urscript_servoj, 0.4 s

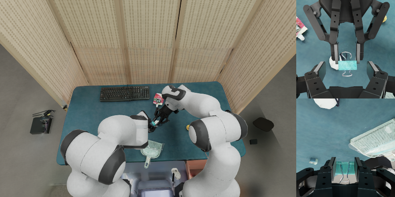R joints 8 19 6 -123 42 113 -4, 436 2 135, -43 56 -71, -81 -59 2, 28. L joints -23 -5 -3 -154 -116 158 93, 415 34 150, 41 -57 -71, -81 -59 0, 65. Camera -89 45 1193, 57 2 -82, 5 -100 1
servoj([0.1396, 0.3298, 0.1045, -2.1383, 0.7407, 1.9759, -0.0716]) # right
rq_move(170) # right
servoj([-0.4061, -0.0933, -0.0475, -2.6871, -2.0163, 2.7655, 1.6180]) # left
rq_move(60) # left

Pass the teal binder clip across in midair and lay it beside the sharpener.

servoj([0.1386, 0.3201, 0.1071, -2.1532, 0.7637, 1.9911, -0.0893]) # right
rq_move(254) # right
rq_move(59) # left
